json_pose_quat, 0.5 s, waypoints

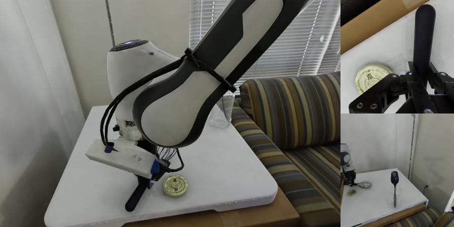R 633 286 31, 2 -1 -100, 91 42 2, 23. Camera 323 462 433, 66 -57 -50, -67 -75 -3
{"arm": {"position": [0.633, 0.286, 0.031], "rotation": [0.010, 0.537, 0.844, 0.003], "gripper": 0.023}}

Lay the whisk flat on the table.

{"arm": {"position": [0.592, 0.206, 0.068], "rotation": [0.001, 0.333, 0.943, -0.003], "gripper": 0.000}}
